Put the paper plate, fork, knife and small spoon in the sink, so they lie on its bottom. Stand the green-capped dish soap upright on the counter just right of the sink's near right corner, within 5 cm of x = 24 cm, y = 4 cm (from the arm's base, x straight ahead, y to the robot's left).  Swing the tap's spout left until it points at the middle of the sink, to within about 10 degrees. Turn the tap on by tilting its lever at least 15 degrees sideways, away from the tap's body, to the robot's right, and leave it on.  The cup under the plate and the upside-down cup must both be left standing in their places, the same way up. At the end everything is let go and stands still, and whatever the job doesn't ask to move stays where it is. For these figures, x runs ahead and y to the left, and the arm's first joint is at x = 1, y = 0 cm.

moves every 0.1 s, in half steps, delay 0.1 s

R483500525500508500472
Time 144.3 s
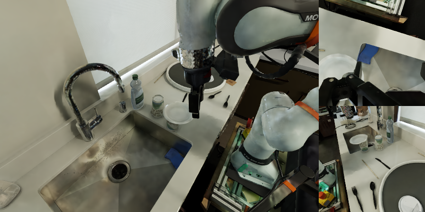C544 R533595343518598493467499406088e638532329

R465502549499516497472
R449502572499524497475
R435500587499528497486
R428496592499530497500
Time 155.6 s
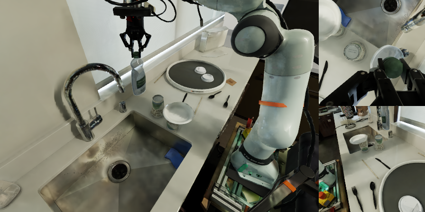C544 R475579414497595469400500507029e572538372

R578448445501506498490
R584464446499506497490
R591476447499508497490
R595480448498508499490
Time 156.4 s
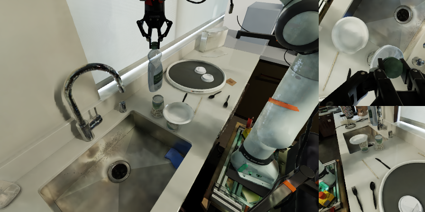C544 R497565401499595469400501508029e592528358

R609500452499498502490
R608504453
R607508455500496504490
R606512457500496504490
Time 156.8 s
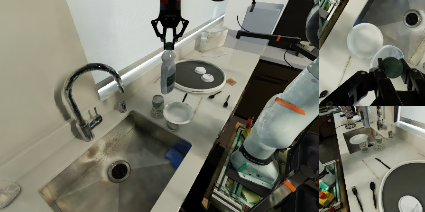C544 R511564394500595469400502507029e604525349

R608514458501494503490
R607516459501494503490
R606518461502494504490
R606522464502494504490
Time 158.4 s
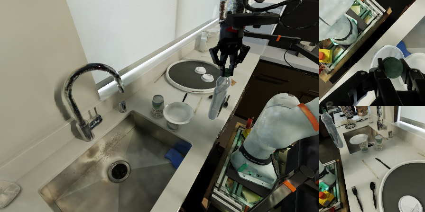C544 R561579370506594466401501486028e643537319

R497614501510486503490
R486614503510486503490
R482610506511488502490
R483598508511488502490
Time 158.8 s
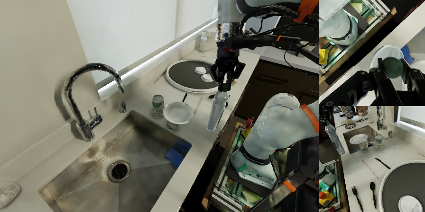C544 R562594368507593465402500480028e647540317

R487582511511490502490
R490568513511494502490
R492556514510496503490
R493548515510496503490
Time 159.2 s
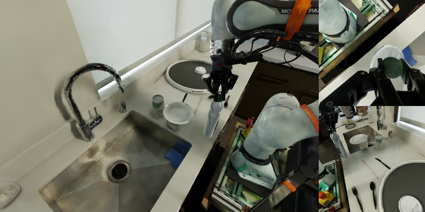C544 R560605367509593466403501477028e647540317

R493542515510496503490
R493536515511496502490
R494532513511498502490
R494532513511498502490
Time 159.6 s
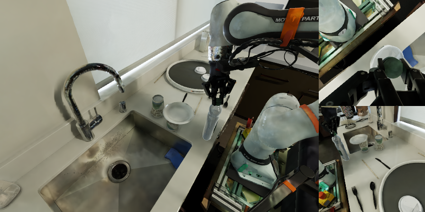C544 R560610367509593466403500476028e647540317

R494526513511498502490
R496526514510498503490
R495526516510498503490
R495522516510498503490
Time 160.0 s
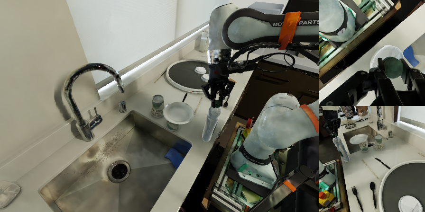C544 R560612367509594466403501476028e647540317

R496516514510498503490
R496512514510498503490
R496510514510498503490
R496510514510498503490
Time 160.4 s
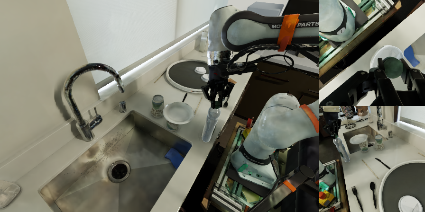C544 R560614367509594466403500476028e647540317

R496510514510498503490
R497510512509498501490
R500506507507498500490
R500504504
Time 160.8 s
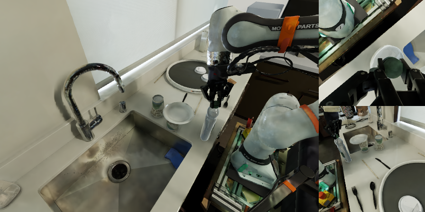C544 R559615368508595469403500476028e648540317

hold
hold
hold
hold
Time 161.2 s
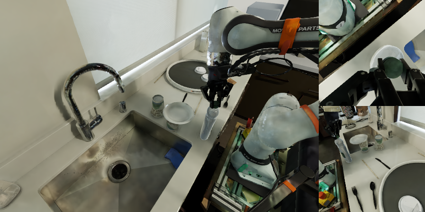C544 R559615369508595470403500475028e648540317

hold
R500500500500500500518
R500500500500500500518
R500500500500500500518
R500500500500500500511
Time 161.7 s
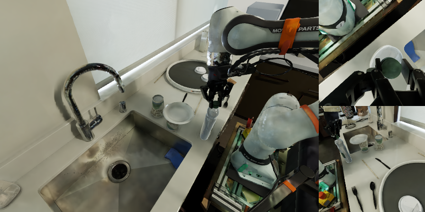C544 R559615369508595470403500475040e648540317

hold
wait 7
R498472508
R494442517
R484408546500500504500
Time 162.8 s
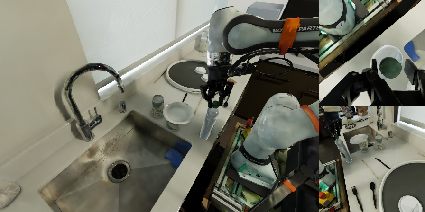C544 R559614369508595471403500475046e648540317

R476382570498498508500
R474394585494498510500
R472416593491496511500
R470448596490494513500
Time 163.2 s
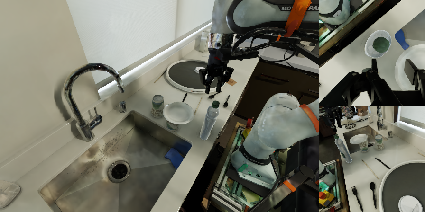C544 R554599379499597475404492475046e646538320

R469468598489492514500
R465486603491490523500
R466498606491490530500
R467512604491488539500
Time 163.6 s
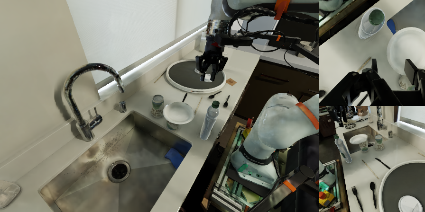C544 R551596391492596473405484472046e641534326

R467520600489486545500
R470532580486484550500
R470542564484484553500
R474556538483482555500
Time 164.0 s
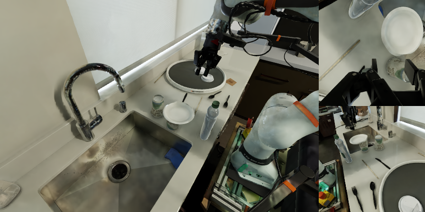C544 R547599405474591469413464466046e639532332

R480566518483482555500
R484572500480482556500
R487576487480482556500
R488578477480482556500
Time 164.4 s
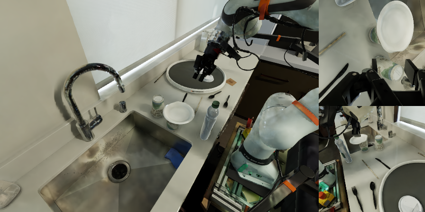C544 R545609408455579458429440462046e640531338

R488578474480482551500
R488558481485488540500
R486550484487490532500
R487540487488492528500
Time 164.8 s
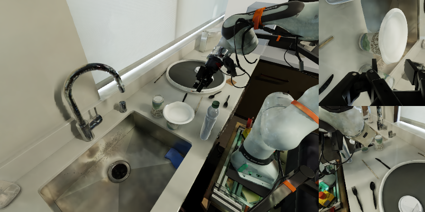C544 R545620403444563447448423463046e641531344

R486536489489494526500
R489534491489494522500
R492526493491496518500
R491520495493498515500
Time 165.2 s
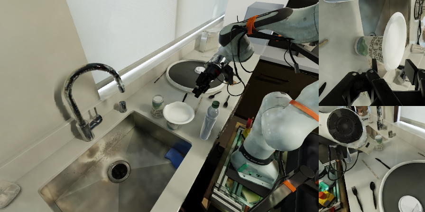C544 R544626400440555442458417464046e639531349

R491514495492498514500
R491510495493500512500
R491510495493500512500
R491510495493500512500
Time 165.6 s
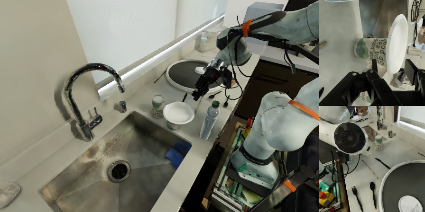C544 R543629399439552440462414465046e637530352

R492506498494500510500
R495502501495500509500
R495498504496502507500
R497494505496502507500
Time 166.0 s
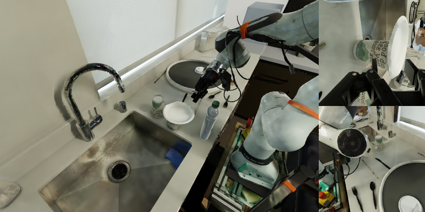C544 R542631397439550439464413465046e635530354

R498492508496502507500
R498492508496502507500
R499494506495502504500
R500496504
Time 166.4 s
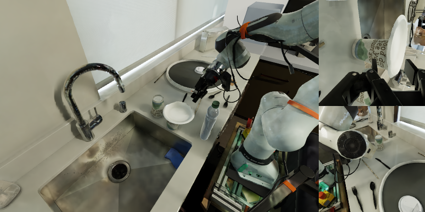C544 R542630398437548439466412466046e635529354

R500496504
R500496504
R500498504
hold
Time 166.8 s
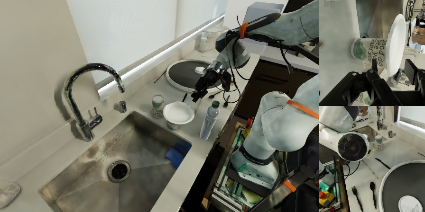C544 R542630398437547438466412467046e634529354

hold
hold
hold
hold
